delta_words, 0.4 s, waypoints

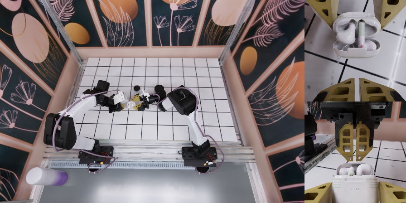R -136 846 465, -96 1 -27, -27 3 96, 45. L -205 848 444, 57 81 13, 29 -5 -96, 0. Camera 947, -2 87 49, 100 2 0

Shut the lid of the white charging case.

R up 1 away 1 tipaway 1 close 14 L right 9 down 2 away 7 tipaway 3 cw 1 tipright 2
